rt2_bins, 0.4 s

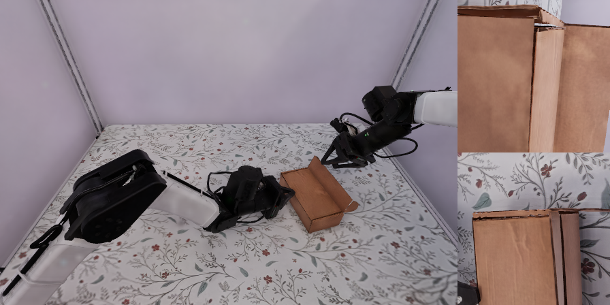R 403 -256 127, 21 54 -82, 22 -84 -50, 46. L 358 -149 57, 46 -85 -26, 13 -23 97, 0. Camera -91 8 578, 77 2 -64, 2 -100 -2

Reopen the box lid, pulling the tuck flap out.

0 127 130 122 103 120 133 134 128 128 128 128 128 128 255
